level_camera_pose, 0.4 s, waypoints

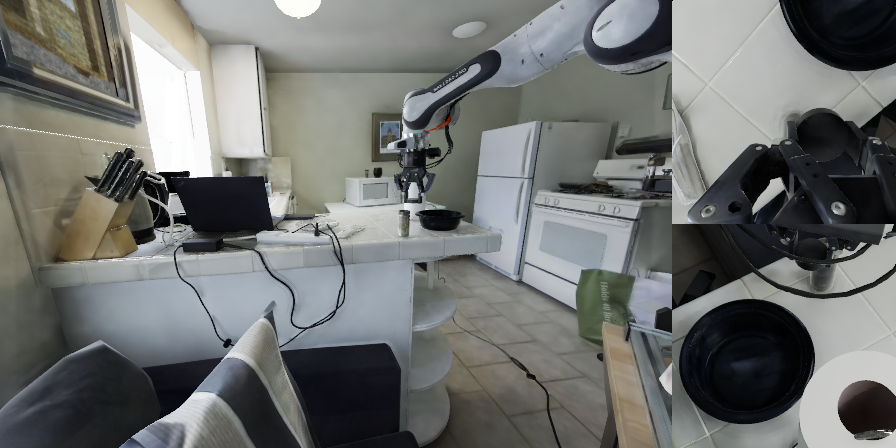R 265 129 905, 0 100 0, 79 0 -61, 45. Camera 251, -1 22 98, 100 4 0
R566532476500600500579500439045

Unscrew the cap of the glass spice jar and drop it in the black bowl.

R595542494500600500564500423006
